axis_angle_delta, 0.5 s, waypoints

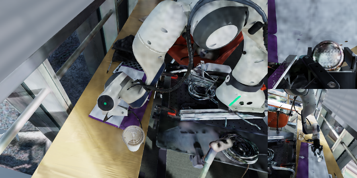R 601 44 44, 15 -72 -68, 98 22 -1, 61. Camera 356 587 753, 17 -63 -76, -97 -26 0

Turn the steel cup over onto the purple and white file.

position: 0.2 -0.4 0.0; rotation: -0.60 -0.59 0.54 1.2; gripper: 2.1
